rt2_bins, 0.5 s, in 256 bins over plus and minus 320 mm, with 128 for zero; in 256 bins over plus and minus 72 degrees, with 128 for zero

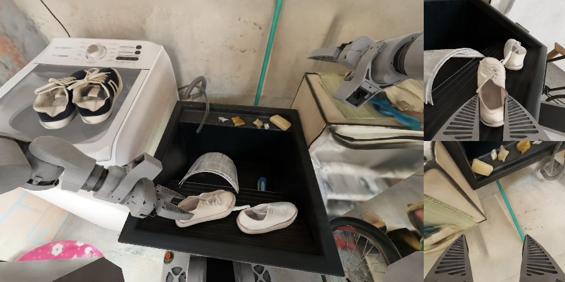R 529 -328 297, 86 -10 -49, 31 88 37, 119. L 216 102 31, -2 -67 -74, -85 -37 36, 49. Base. Head 0 51. Camera 47 23 546, 64 -1 -77, -2 -100 -1

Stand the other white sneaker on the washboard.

0 128 128 128 128 128 128 3 127 128 126 128 128 128 82 128 128 128 128 128
